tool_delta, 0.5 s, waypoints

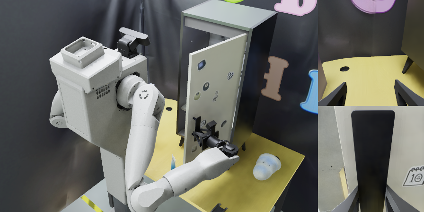R 187 951 1166, -60 6 80, 80 0 60, 31. L -51 1247 1725, 69 -2 72, 72 0 -69, 61. Camera 1461, 0 56 83, 100 0 0

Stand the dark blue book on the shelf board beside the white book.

R496496499501499500469 L397315511521497499502
